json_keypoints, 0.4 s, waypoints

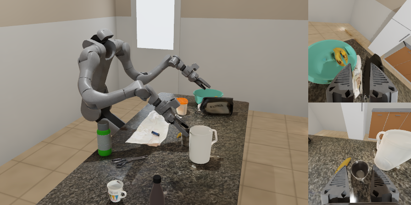R 635 -183 99, 69 17 -70, 23 -97 -1, 99. L 631 485 181, 75 21 -63, 56 -71 42, 73. Camera 970 -1665 829, -32 88 -34, 94 34 0
{"right": {"points": [551.3, -203.8, 182.5, 620.6, -125.5, 98.9, 648.4, -240.8, 98.2]}, "left": {"points": [541.1, 459.6, 256.6, 656.5, 452.4, 200.4, 604.6, 518.2, 161.4]}}

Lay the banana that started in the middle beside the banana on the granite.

{"right": {"points": [530.9, -206.3, 203.5, 599.3, -128.6, 118.1, 626.9, -245.7, 118.3]}, "left": {"points": [551.7, 500.4, 229.9, 662.9, 510.9, 165.5, 598.2, 570.8, 132.4]}}
